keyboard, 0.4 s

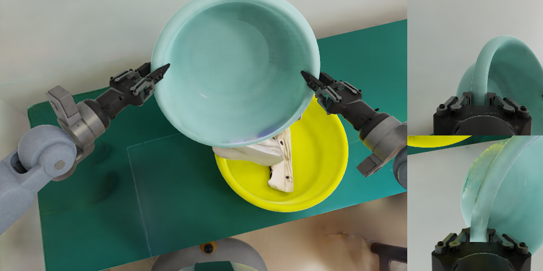R 236 667 358, -54 26 80, -82 -38 -43, 27. L -92 652 370, 66 21 72, 74 -37 -57, 28. Camera 1085, 0 95 30, 100 0 0

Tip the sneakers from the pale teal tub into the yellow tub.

R> a33 f3 w16 k8 l1 x27 L> a33 f8 w18 k8 x28
